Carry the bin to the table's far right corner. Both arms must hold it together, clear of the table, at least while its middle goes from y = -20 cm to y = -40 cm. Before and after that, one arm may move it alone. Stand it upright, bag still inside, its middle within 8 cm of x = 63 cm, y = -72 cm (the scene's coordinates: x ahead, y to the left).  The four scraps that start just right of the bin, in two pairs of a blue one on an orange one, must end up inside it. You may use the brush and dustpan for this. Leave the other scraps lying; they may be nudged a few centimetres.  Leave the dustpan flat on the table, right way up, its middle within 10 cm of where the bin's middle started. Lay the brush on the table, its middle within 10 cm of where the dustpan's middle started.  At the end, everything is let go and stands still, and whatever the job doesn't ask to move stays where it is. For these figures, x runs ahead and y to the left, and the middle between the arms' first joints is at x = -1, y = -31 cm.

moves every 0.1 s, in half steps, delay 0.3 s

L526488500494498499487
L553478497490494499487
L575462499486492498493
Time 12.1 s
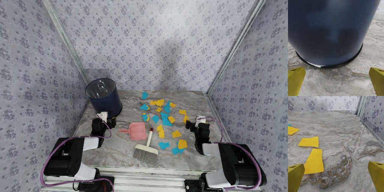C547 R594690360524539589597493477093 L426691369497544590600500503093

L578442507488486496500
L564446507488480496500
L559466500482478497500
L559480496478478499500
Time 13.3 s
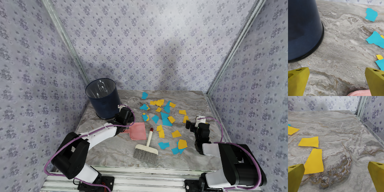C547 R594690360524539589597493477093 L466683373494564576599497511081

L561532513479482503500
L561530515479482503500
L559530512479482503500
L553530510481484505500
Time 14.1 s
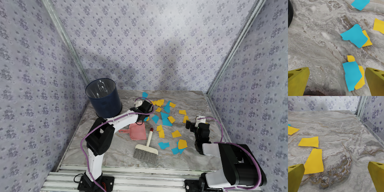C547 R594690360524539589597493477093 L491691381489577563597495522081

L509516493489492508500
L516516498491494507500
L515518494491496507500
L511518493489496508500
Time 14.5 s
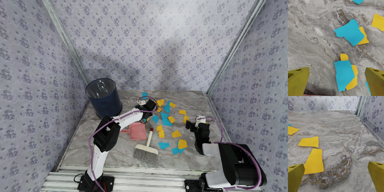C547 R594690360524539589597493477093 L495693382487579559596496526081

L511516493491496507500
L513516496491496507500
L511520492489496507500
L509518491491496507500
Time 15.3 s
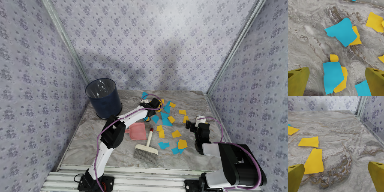C547 R594690360524539589597493477093 L500695384485581557596497529081

L499510490495500505500
L499510490495500505500
L499510490495500505500
L499510490495500505500
L499510490495500505500
L499508494495498505500
L498504498
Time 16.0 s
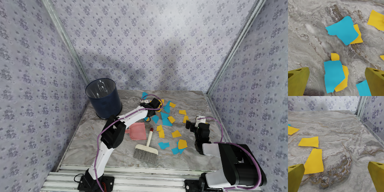C547 R594690360524539589597493477093 L499695383485582556596498529081

hold
L496500499
hold
hold
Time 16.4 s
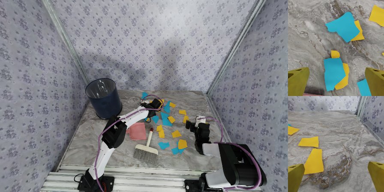C547 R594690360524539589597493477093 L500696383484583554596500529081

hold
hold
L493516503500498500489
L491528507498496500489
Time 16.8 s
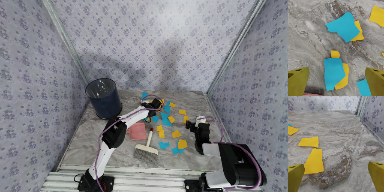C547 R594690360524539589597493477093 L500696383483583554596500529081

L487542508496494499494
L484554510494494499500
L489554508496496497500
L491546509499496496500
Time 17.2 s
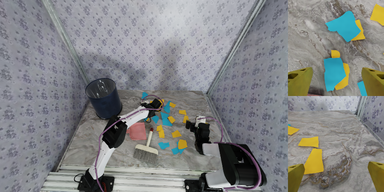C547 R594690360524539589597493477093 L500698382482583553595501530071

L493534509501496494500
L493534509501496494500
L493534507
L491534507
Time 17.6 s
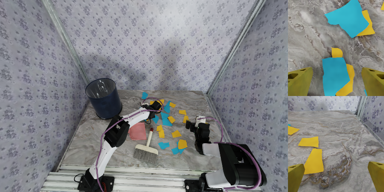C547 R594690360524539589597493477093 L499704382481584551595503531071

L491532505
L491530505
L491520505
L491510505
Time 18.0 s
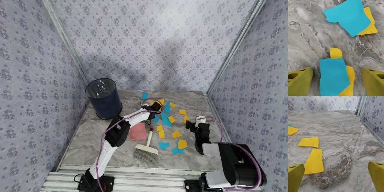C547 R594690360524539589597493477093 L499706383481584551595502531071

L489510505
L489510505
L489510505
L489510505
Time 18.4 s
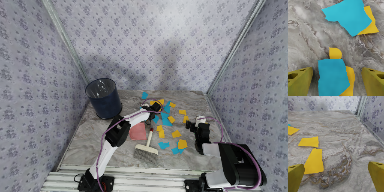C547 R594690360524539589597493477093 L500707383481584551595502532071

L492510503
L492510499
L495510495
L493508493
L495508493
L493504493496502501495
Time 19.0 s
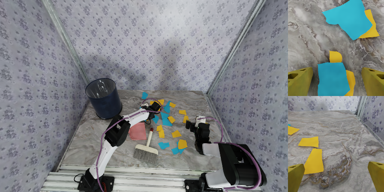C547 R594690360524539589597493477093 L499707384482583552595500533071

L493498493496502501495
L495498493496502501492
L495498491494502499492
L495498491494502499492
L497498492496502499492
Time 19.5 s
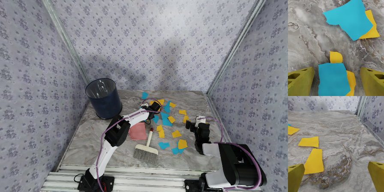C547 R594690360524539589597493477093 L499707384482583552594500533065

L499498492496502501492
L499498490496502499492
L499498490496504501492
L499498490496504501492
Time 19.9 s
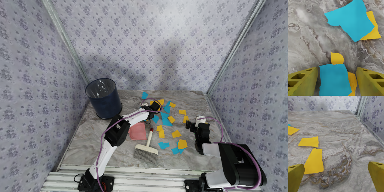C547 R594690360524539589597493477093 L498707384482583552594500533054

L499498490496504499492
L499498490494502499492
L499498490494502499492
L501498490494502499492
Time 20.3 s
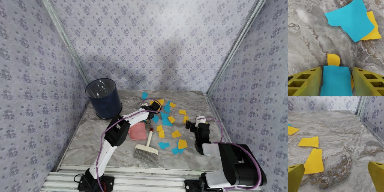C547 R594690360524539589597493477093 L498707385482583552594500533041

L501498490494504501495
L501498490494504499495
L501498490494504499506
L501498490
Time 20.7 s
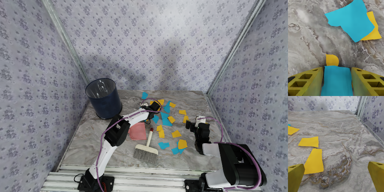C547 R594690360524539589597493477093 L498707385481583552594500533040

L501498490494502499500
L501498490
L501498490494504499500
L501498490494504499500
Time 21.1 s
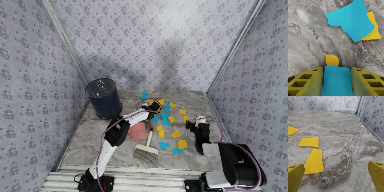C547 R594690360524539589597493477093 L498707385482583552594500533040

L501498490494504501500
L501498490
L501498490
L501498490
L501498490
L503498492
L503498492
L503498492
L503498492
L503498492
L503498492
L501496494
L501496494
L501496494
L501496494
L499470492
L497444492
L491402495
L485360504506500499500
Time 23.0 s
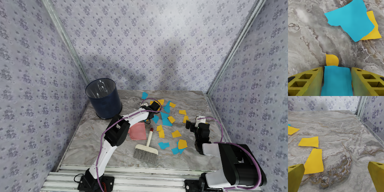C547 R594690360524539589597493477093 L498707384482584551595500533040

L477318519521512497500
L477342521523510495500
L466336523529520496500
L456350524529528498500
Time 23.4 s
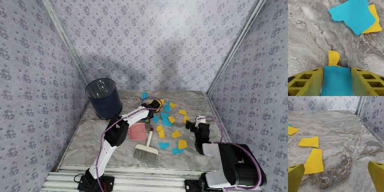C547 R594690360524539589597493477093 L497699381482587546595504529040

L446352527530536500500
L444336536535540499500
L468364540535530495500
L474360541537532495500
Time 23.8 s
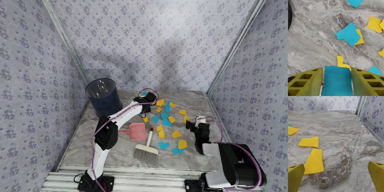C547 R594690360524539589597493477093 L492681382489585552598501520040

L473362536535536495500
L462346537537540495500
L469362534535528493500
L469344536542532492500
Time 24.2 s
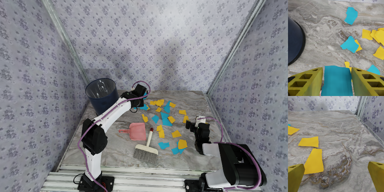C547 R594690360524539589597493477093 L484663385498580560600499503040

L469330536544538492500
L480354529540530492500
L451350529542526492500
L436354523539526494500
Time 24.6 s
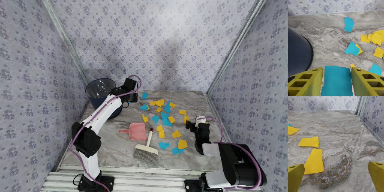C547 R594690360524539589597493477093 L476650388511576564599498485040

L424368525535514495500
L413380526531498496500
L421398517527490498500
L448416511522490499500
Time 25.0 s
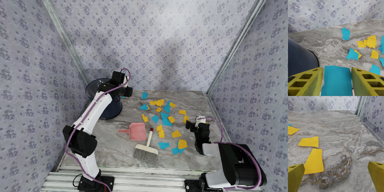C547 R594690360524539589597493477093 L467639392518571568597498476040

L441430514520486499500
L431440516520482499500
L412444522520478499500
L428444522520482499500
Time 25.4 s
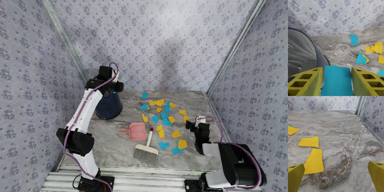C547 R594690360524539589597493477093 L454631395516568572598498480040

L430446524522482501500
L431446531522482501500
L416450536524480501500
L428452536522482501500
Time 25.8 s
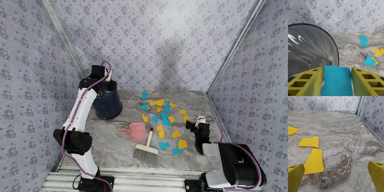C547 R594690360524539589597493477093 L442631396509568572599499489040

L435472547520484503500
L443484557520486503500
L443494561520486503500
L443488561522486503500
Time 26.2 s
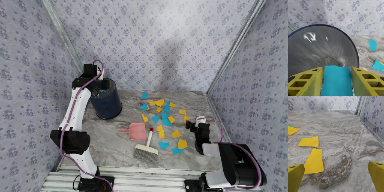C547 R594690360524539589597493477093 L430629397502567574600499499040

L458488555522488503500
L471488548520490503500
L477492545516492502500
L478496541514492502500
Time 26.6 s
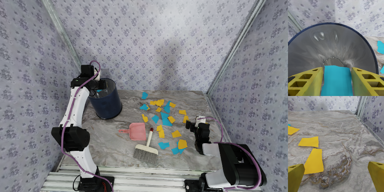C547 R594690360524539589597493477093 L422633401497568573600499505040

L478498541514492504500
L478490537516492504500
L481488536516492504500
L479490535516492504500
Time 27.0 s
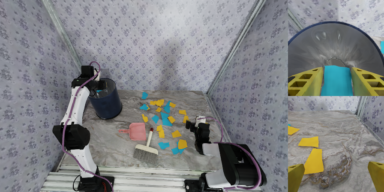C547 R594690360524539589597493477093 L421636402497570572600499505040

L479492535516492504500
L479490535516492504500
L481486536516492504500
L483484536516492504500
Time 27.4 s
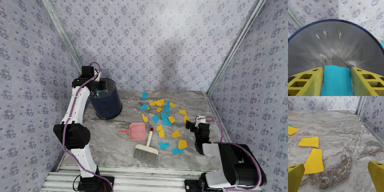C547 R594690360524539589597493477093 L421638403497570571600499506040

L483482534518492505500
L483476532518492505500
L483472532520492503500
L483474532520492503500
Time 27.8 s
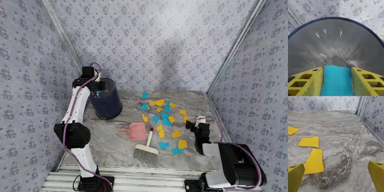C547 R594690360524539589597493477093 L420640403497572570600499506040

L483474532520492503500
L483474532520492505500
L483474532520492505500
L483474532520492503500
L483474532520492503500
L483474532520492505500
L483474532520492505500
L483474532520492503500
L483474532520492503500
L483474532520492503500
L484474530520492505500
L484474530518492505500
L484474528518494503500
L486472528518494503500
L486472528518494503500
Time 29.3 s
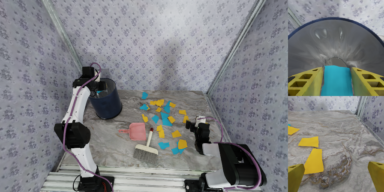C547 R594690360524539589597493477093 L420639404497571570600499506040

L488474527518494505500
L488472529518494505500
L490474527518494503500
L490474527518494503527
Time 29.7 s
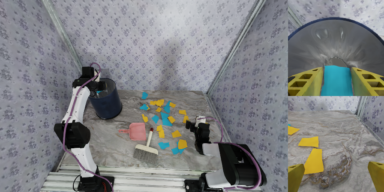C547 R594690360524539589597493477093 L420639404496571570600499507040

L490474527516494502527
L490474527516494502516
L490474527516494502500
L490474527516494502500
L490474527516494502500
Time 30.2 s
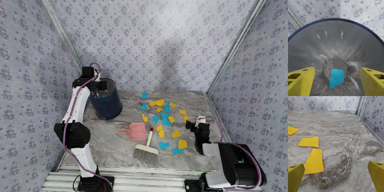C547 R594690360524539589597493477093 L420639404496571571600499507066

L504458503516498502500
L519440480514502502500
L540434459510508501500
L555426439508512503500
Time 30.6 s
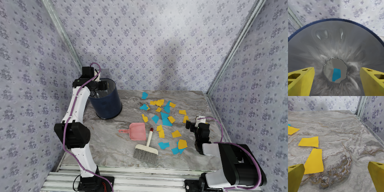C547 R594690360524539589597493477093 L420639404496570571600499507066

L571420425506516503500
L587432430504518501500
L589450440502520500500
L592468451500520502500
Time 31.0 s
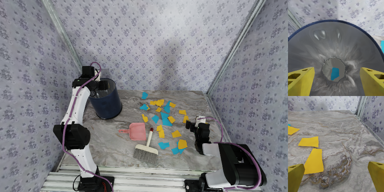C547 R594690360524539589597493477093 L425634400499569572600499503066

L564476463502514502500
L563474467506514501500
L569468471508516501500
L585466472510520499500
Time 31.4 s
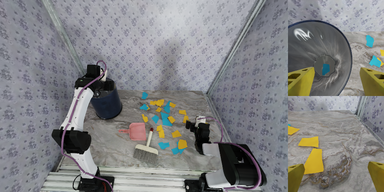C547 R594690360524539589597493477093 L439631395507571570600499492066

L568462477512516500500
L566466479514516500500
L568470479514516498500
L583472482516520498500
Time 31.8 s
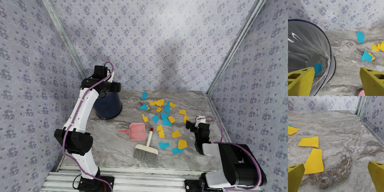C547 R594690360524539589597493477093 L449632393512571569599499484066

L569464486517518496500
L565472485517510496500
L563484483515502496500
L568496479512498498500
